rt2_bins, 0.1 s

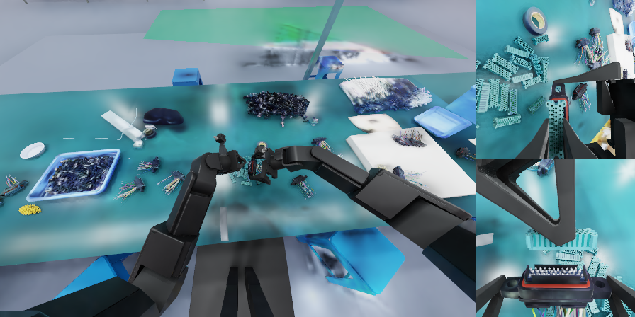R 459 -38 138, 10 75 -65, 99 -13 1, 93. L 467 6 170, 38 -68 -62, -10 -70 71, 12. Base. Camera 219 25 628, 50 0 -87, 0 -100 0

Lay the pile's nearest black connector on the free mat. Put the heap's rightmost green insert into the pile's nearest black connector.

0 128 128 128 128 128 128 124 128 128 128 128 128 128 255 128 130 130
